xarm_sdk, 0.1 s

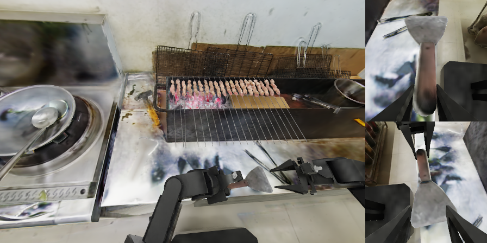R 366 -86 174, 9 76 -64, 100 -10 2, 49. L 365 70 122, 7 -75 -65, -100 -10 0, 30. Camera 277 270 667, 55 -9 -83, -7 -100 7
right.set_servo_cartesian([365.9, -85.8, 174.5, 178.4, -50.0, 85.7])
right.set_gripper_position(419)
left.set_servo_cartesian([365.0, 70.5, 121.6, 179.7, -49.2, -84.1])
left.set_gripper_position(256)

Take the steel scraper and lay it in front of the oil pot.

right.set_servo_cartesian([368.3, -73.6, 173.6, 179.1, -50.5, 87.8])
right.set_gripper_position(423)
left.set_servo_cartesian([367.3, 48.3, 122.8, 179.6, -49.9, -86.5])
left.set_gripper_position(0)
